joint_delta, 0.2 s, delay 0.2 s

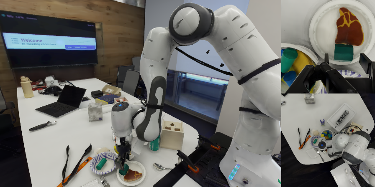R joints 26 42 3 -129 -41 167 38, 418 255 67, 5 -10 -99, -49 87 -12, 61. Camera -34 567 641, 71 -63 -33, -66 -75 3

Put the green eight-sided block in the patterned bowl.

R505511497515501500500501
